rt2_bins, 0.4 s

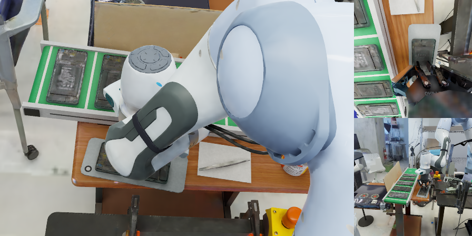R 464 117 26, 1 -1 -100, -98 20 -1, 30. Camera 1 200 893, 54 -18 -82, -9 -98 15

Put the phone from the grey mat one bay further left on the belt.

0 130 129 121 129 129 126 1
